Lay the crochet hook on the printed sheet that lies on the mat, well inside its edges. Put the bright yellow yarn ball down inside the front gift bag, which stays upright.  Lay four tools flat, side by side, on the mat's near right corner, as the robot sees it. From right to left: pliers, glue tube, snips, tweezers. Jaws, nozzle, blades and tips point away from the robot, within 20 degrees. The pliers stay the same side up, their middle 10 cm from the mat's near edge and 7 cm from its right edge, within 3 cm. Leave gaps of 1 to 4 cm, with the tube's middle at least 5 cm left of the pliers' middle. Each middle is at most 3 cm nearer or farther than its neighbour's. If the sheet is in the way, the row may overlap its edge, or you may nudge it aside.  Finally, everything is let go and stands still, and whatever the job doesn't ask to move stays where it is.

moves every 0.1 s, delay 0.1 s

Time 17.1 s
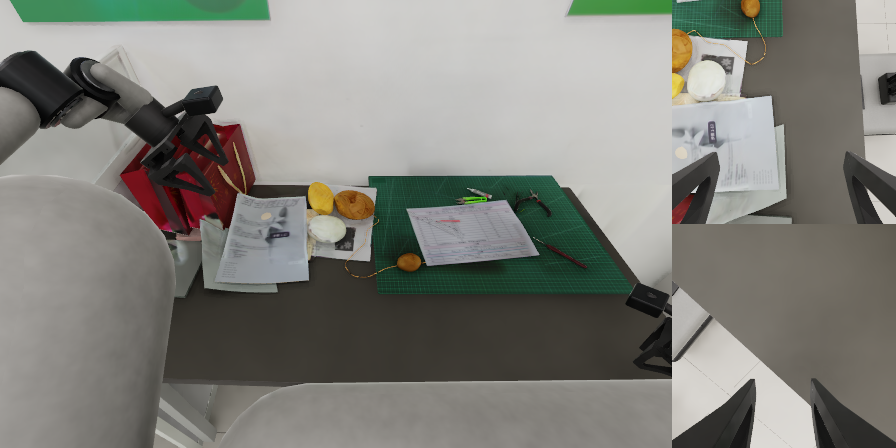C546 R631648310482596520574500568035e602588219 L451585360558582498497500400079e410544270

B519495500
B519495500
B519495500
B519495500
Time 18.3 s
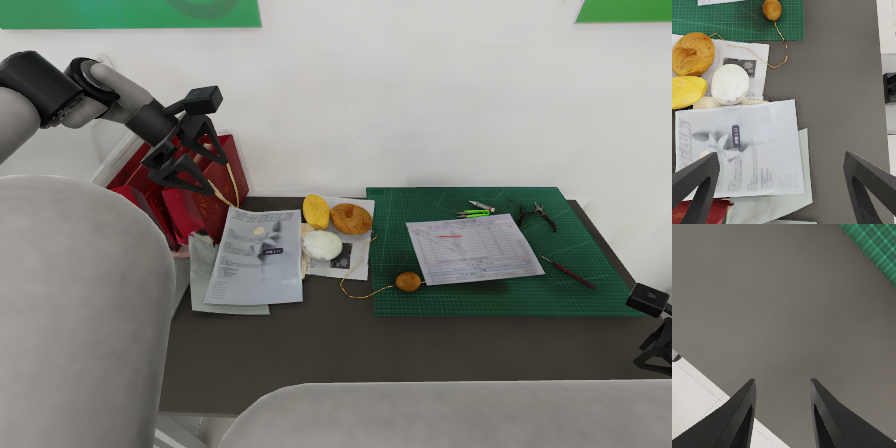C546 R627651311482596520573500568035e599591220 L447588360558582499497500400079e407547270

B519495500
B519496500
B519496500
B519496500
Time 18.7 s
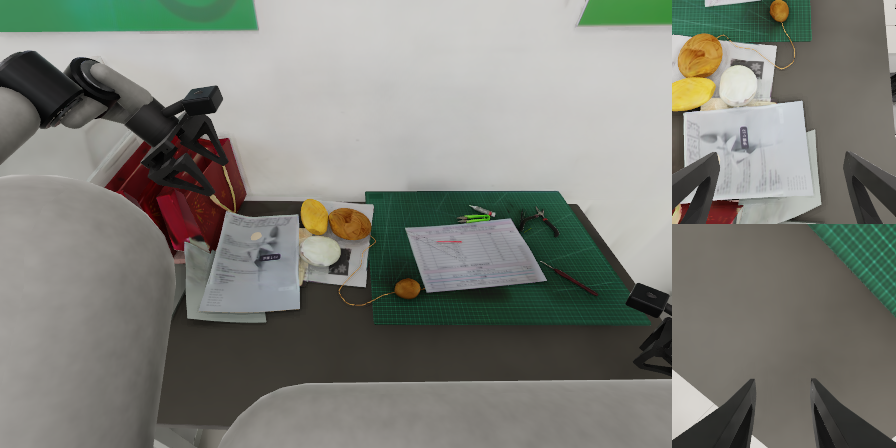C545 R630650311482596520574500567035e601590220 L450586361558582498497500400079e410546271

B519495500
B519495500
B518495500
B518495500
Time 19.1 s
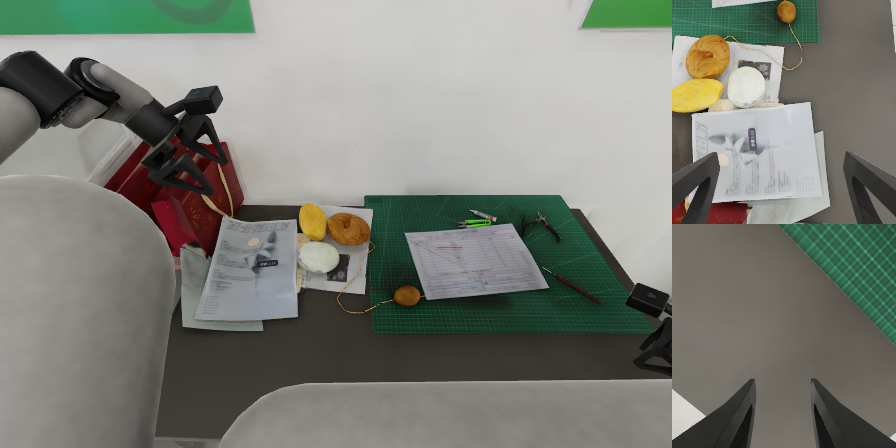C545 R628645314482596520573500568035e599585223 L448582364558582498497500400079e407541274

B518495500
B519495500
B519496500
B519496500
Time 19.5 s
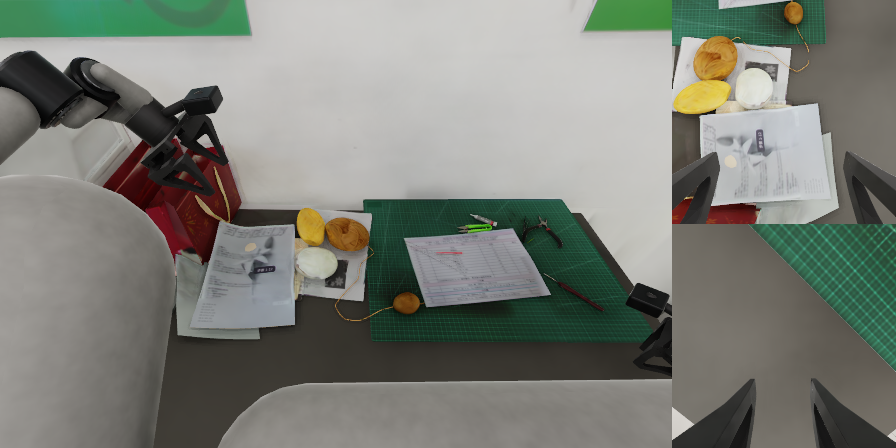C546 R628648309482596520574500567035e599588218 L448585360558582498497500400079e408544269

B519496501
B519495501
B519495500
B519495500
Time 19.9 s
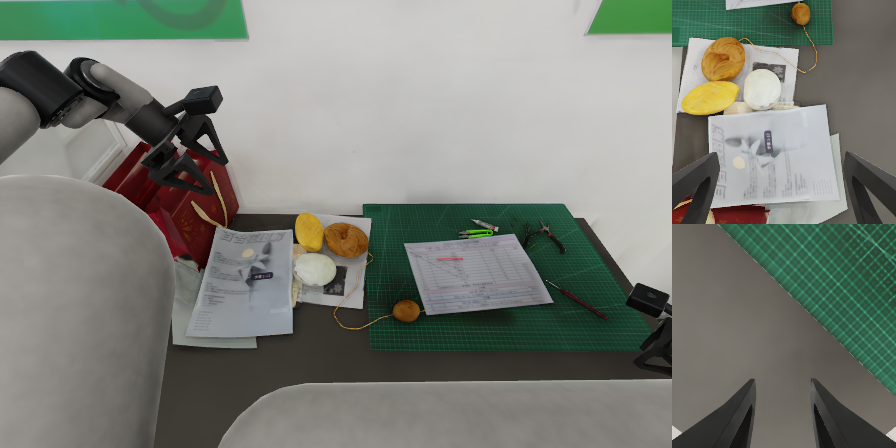C546 R633650315481596519572500570035e607590223 L452586360558582500500500400079e414546268

B519495500
B519495500
B519495500
B519496500
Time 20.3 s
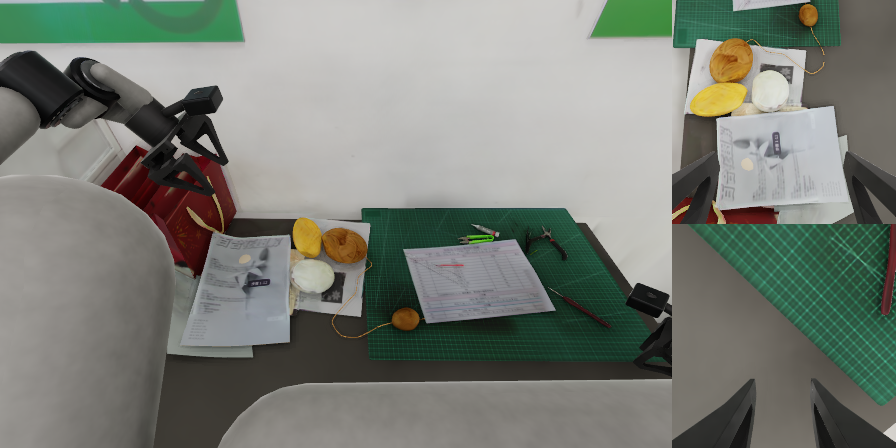C546 R632649310481596520573500569035e604589218 L451585357558582499498500400079e412545266

B518496500
B518496500
B518495500
B519495500
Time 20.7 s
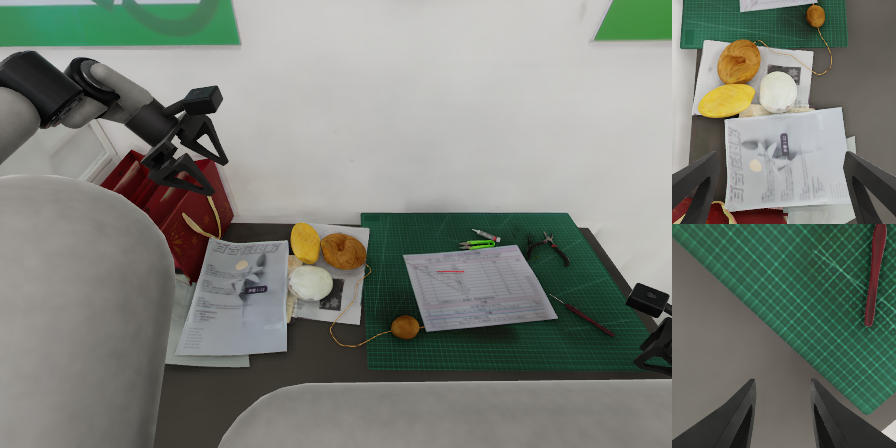C546 R631648310482596520574500568035e602588218 L451585359558582498497500400079e410544269

B519495501
B519495501
B519495500
B519495500
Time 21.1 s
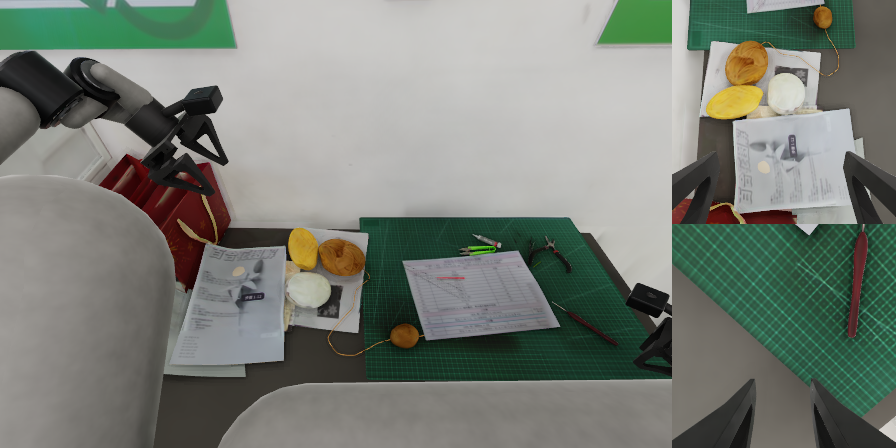C545 R631651308482596520574500567035e601591217 L451587359558582498496500400079e410547269

B519496500
B519496500
B519496500
B519495500
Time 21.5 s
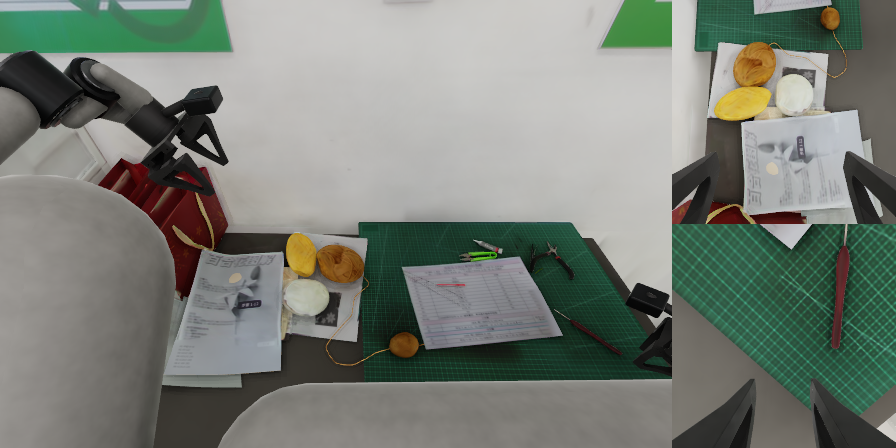C545 R633647311482596520574500568035e604587220 L453583361558582498497500400079e412543270

B519495500
B519495500
B519495500
B518495500
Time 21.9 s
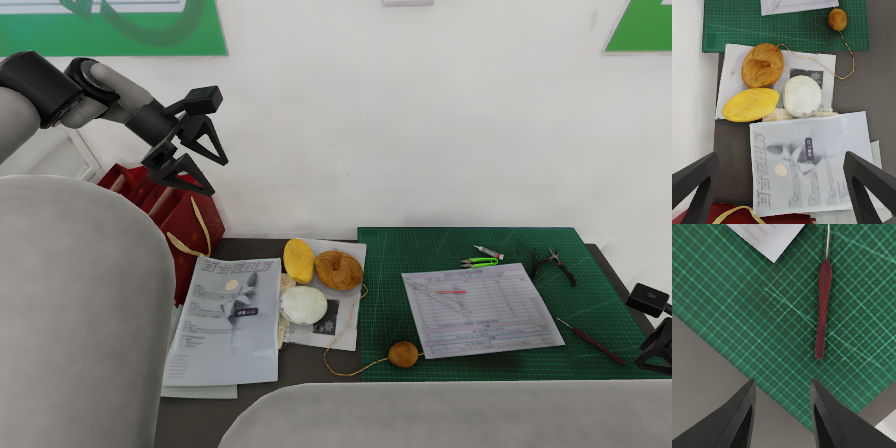C546 R630647311481596520573500568035e602588220 L450584359558582499498500400079e410544269

B518496500
B518496500
B519496500
B519495501
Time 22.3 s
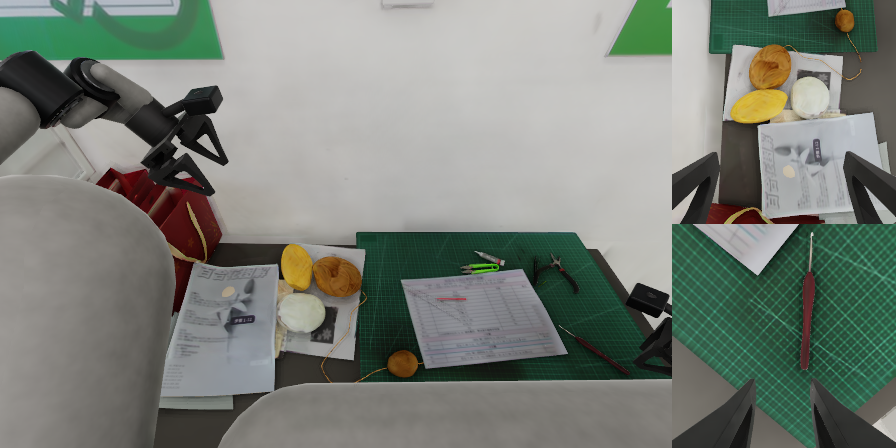C545 R627646310482596520574500567035e597586219 L447582361558582498496500400079e406542271

B519495500
B519495500
B514496501
B509498500
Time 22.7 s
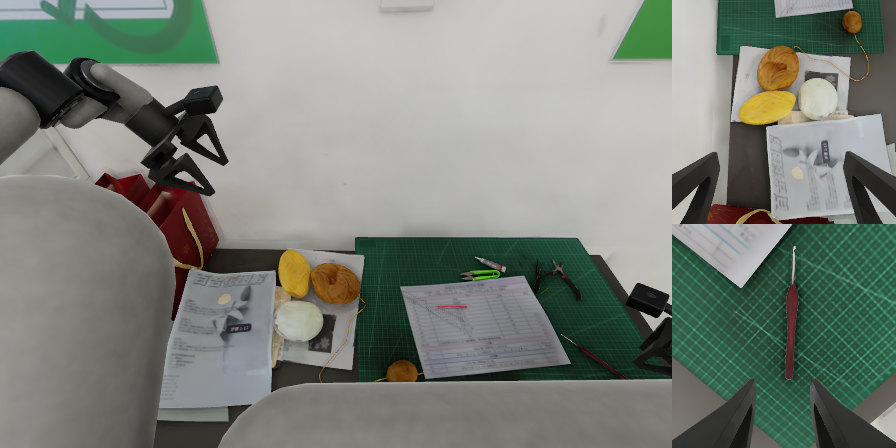C545 R629646313482596520574500568035e600587221 L449583363558582498497500400079e409543272

hold
hold
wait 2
R497513504
R494525508
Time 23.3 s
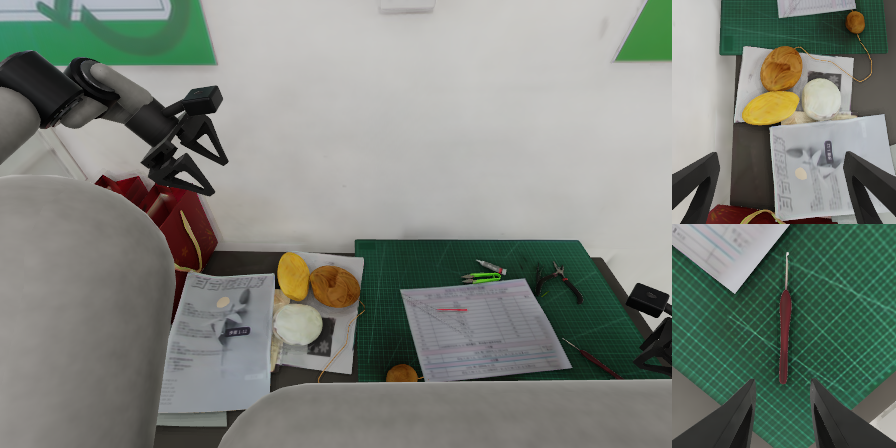C545 R628649309481596520574500567035e598588219 L449585361558582498496500400079e407544272

R495531509
R498528510
R498525512502501498500e495510512
R498523511e494510512
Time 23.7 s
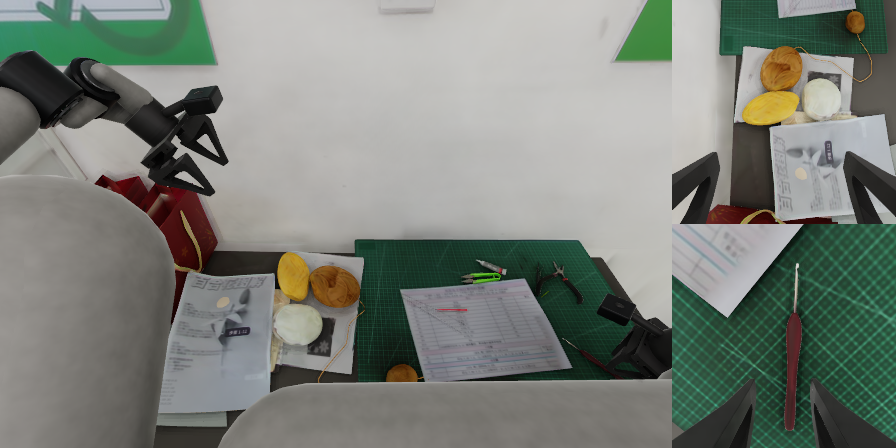C545 R624661312481596519574502567035e598590222 L449585361558582498496500400079e407544272

R500514508
R501507505
R503503504
R502505504
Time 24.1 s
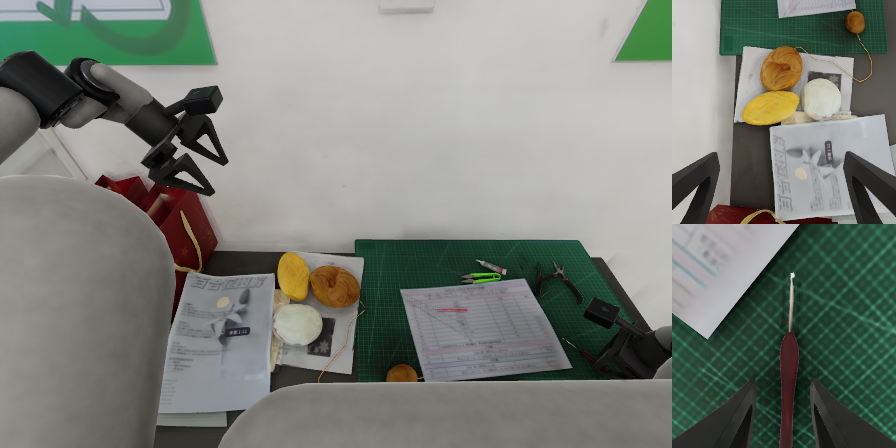C545 R623667314481596520574501567035e597593225 L449585361558582498496500400079e407544272

R501508502
R501505501500501499495
R501502501501501499495
R501501500501501500490
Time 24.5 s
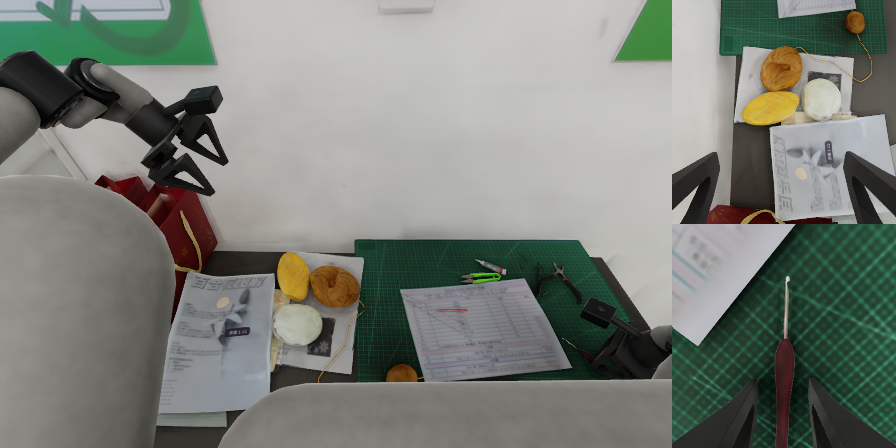C545 R623668315482596520574500567031e597593226 L449585361558582498496500400079e407544272

R500501500500501500490
R500501500500500500490
R500501499500500500490
R500501499500500500491
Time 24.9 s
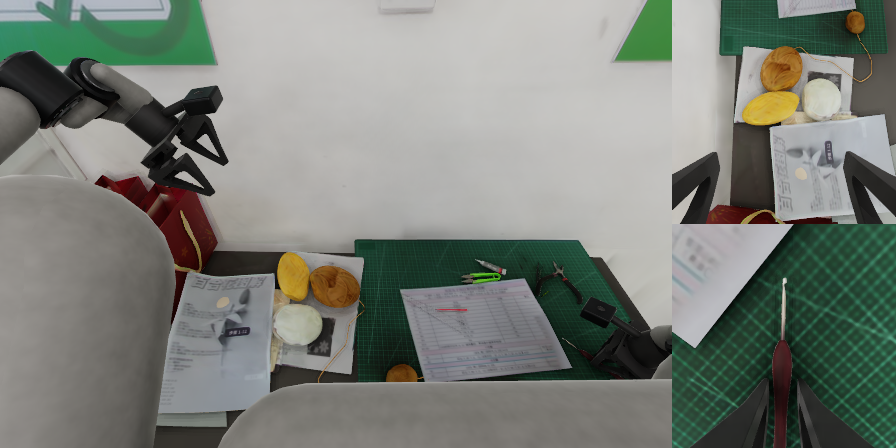C545 R623668316482596521575499567016e597593226 L449585361558582498496500400079e407544272

R500501500500500500494
R501500500500500500495
R500500500500500500495
R500500500500500500495
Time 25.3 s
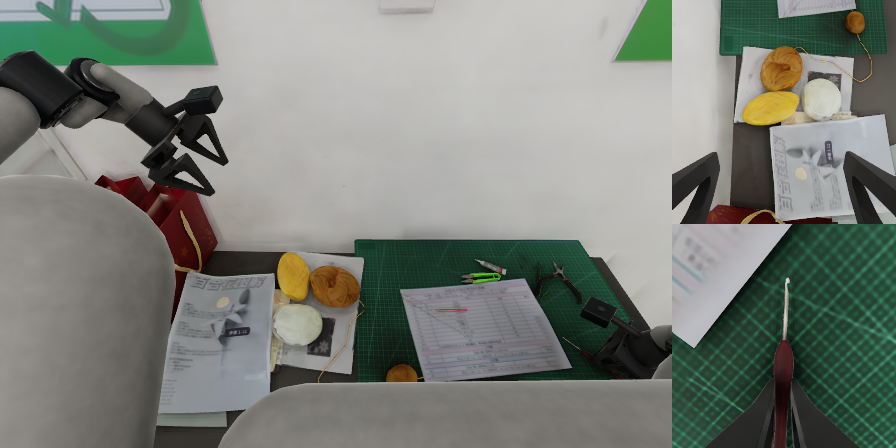C545 R624668316482596521575499566010e597593226 L449585361558582498496500400079e407544272

R500493500500500500505
R500485500
R500480500
R499479500
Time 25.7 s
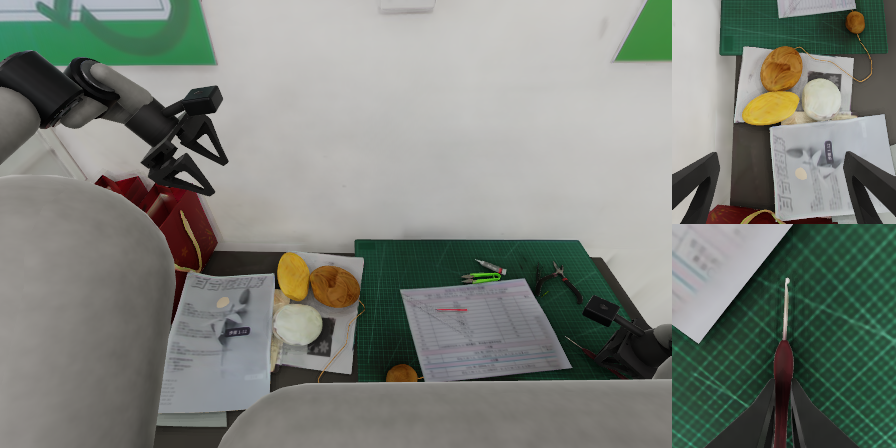C545 R624666316483596522575499566010e597593226 L449585361558582498496500400079e407544272

R498488499
R498496499
R498499499
R498499500
